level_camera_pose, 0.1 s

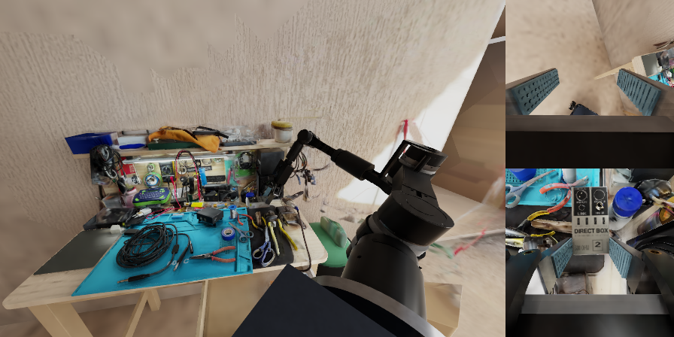R 66 444 709, -46 88 -7, -15 0 99, 53. L -556 211 -220, -42 83 36, 17 -32 93, 83. Base. Head -48 22. Camera 513, 0 37 93, 100 1 0
R517611427454588493485500599053 L361553195458583536517468593083 B500500500 E500500

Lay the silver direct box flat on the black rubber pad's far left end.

R517613428454588493485500599032 L361553195459583536516467593083 E501500
